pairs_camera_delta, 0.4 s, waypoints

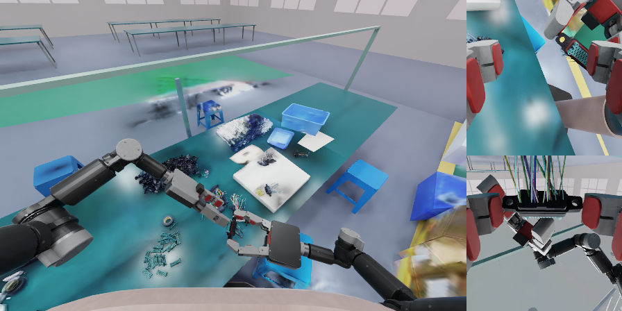R -5 294 638, -97 -21 13, -24 65 -72, 86. L -45 243 677, 70 60 39, 23 33 -92, 106. Base. Camera 953, 2 -71 -70

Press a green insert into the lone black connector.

R: position x=+0 y=+0 z=+0 rotation rx=-0.1 ry=-0.1 rz=+0.0 grip=-5 | L: position x=+1 y=+0 z=+4 rotation rx=+2.0 ry=+1.9 rz=+1.2 | base forward=+0 left=+0 turn_left=+0.0
